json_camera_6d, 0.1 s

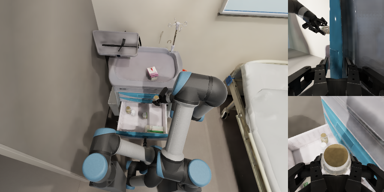R 98 32 1264, -60 9 79, 54 -68 49, 48. L 12 380 1336, 5 -100 -1, 0 -1 100, 34. Camera 1008, 3 -57 -82
{"right": {"position": [0.098, 0.032, 1.264], "rotation": [-0.587, -0.723, -0.363, 0.539, -0.684, 0.491], "gripper": 0.048}, "left": {"position": [0.012, 0.380, 1.336], "rotation": [0.999, 0.053, -0.002, 0.003, -0.007, 1.000], "gripper": 0.034}}

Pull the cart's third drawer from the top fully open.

{"right": {"position": [0.098, 0.032, 1.264], "rotation": [-0.588, -0.723, -0.363, 0.540, -0.684, 0.490], "gripper": 0.008}, "left": {"position": [0.012, 0.382, 1.334], "rotation": [0.998, 0.055, -0.002, 0.002, -0.008, 1.000], "gripper": 0.034}}
